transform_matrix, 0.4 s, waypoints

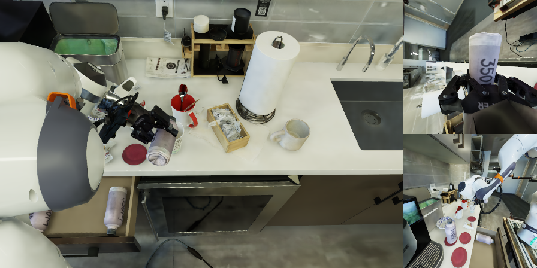R 454 -130 369, -24 -81 -54, -8 57 -82, 65. Camera 13 -203 1047, 56 -3 -82, 2 -100 5
matrix: -0.967 -0.076 -0.244 0.454 0.159 0.571 -0.806 -0.130 0.200 -0.818 -0.540 0.369; gripper: 0.065

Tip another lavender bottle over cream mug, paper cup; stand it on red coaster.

matrix: -0.966 -0.077 -0.247 0.455 0.162 0.563 -0.810 -0.129 0.201 -0.823 -0.531 0.372; gripper: 0.025
